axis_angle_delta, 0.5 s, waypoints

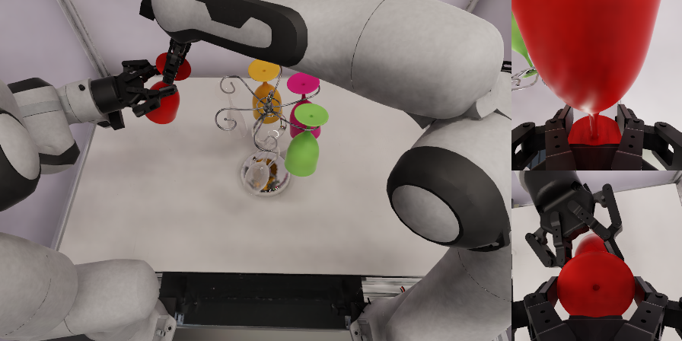R 466 202 407, 2 41 -91, 99 -13 -4, 73. L 466 226 368, 32 -95 5, 93 32 19, 47. Camera -98 9 947, 50 2 -87, 3 -100 -1

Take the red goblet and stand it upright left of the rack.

right position: 0.0 0.0 0.1; rotation: 0.68 -0.73 -0.02 0.1; gripper: 3.2
left position: 0.0 -0.8 0.9; rotation: -0.21 0.32 0.92 1.5; gripper: 4.7
